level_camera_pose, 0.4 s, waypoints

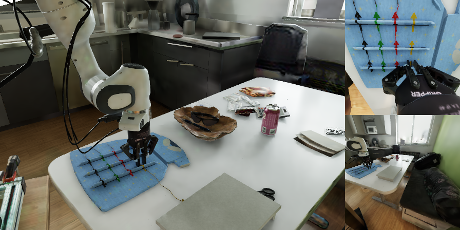R -110 552 758, 0 100 0, 83 0 55, 20. Camera 572, 0 44 90, 100 0 0
R472638440500600500583500555020

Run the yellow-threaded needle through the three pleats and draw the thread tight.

R472638440500600500584500555013
